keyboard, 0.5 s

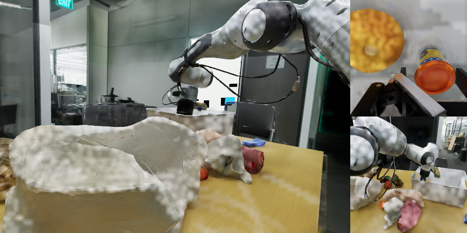R 35 208 901, -12 98 -17, 82 0 -57, 71. Camera 254, 1 12 99, 100 -6 0

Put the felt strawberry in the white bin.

> d4 r91 w8 x1
